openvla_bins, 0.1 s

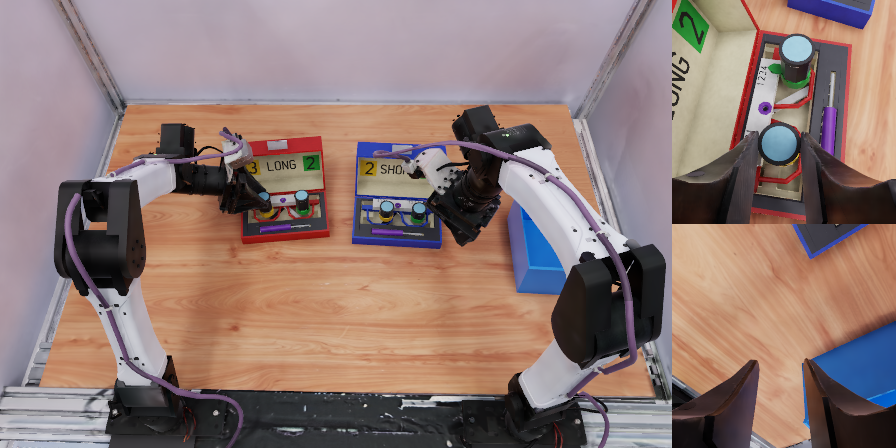R 228 12 915, -18 38 91, 59 -70 41, 35. L -152 -57 1051, 91 4 42, 22 80 -55, 29. Camera 942, -2 -53 -85

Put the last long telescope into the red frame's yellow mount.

128 128 128 128 128 128 97 127 128 129 129 132 136 52
